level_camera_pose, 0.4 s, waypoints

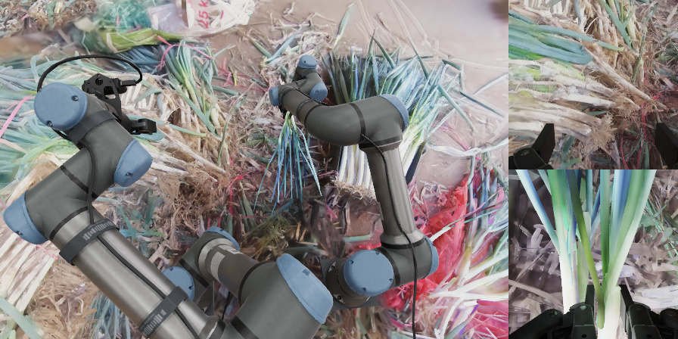R 143 1117 893, -20 97 -11, -98 -20 -1, 23. L -330 624 449, -5 88 47, 100 1 10, 87. Camera 1232, -1 88 47, 100 1 0
R536779473480597489402480499023 L418656362495588547600501510087

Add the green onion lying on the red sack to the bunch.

R536780473480597489402480499000
